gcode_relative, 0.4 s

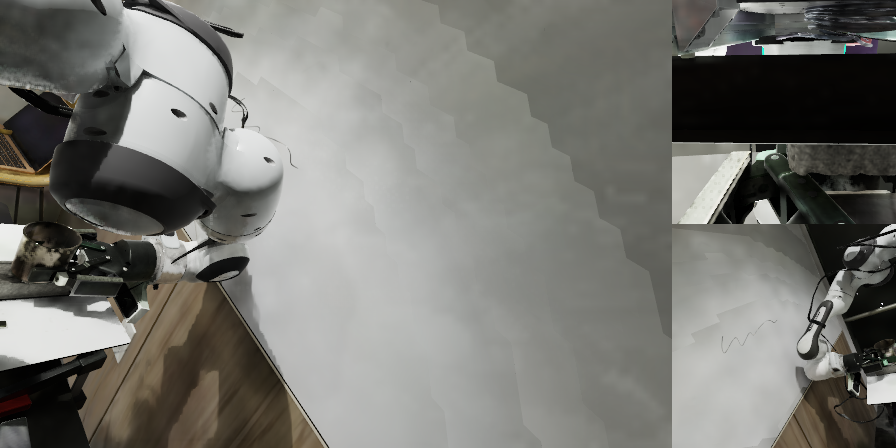R 297 18 109, -100 -4 3, 4 -100 -1, 61. Camera 138 -462 499, 83 49 -25, 54 -65 54

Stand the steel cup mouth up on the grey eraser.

G91 G1 X0.2 Y0.2 Z0.3 A0.0 B0.0 C0.0 S20.9
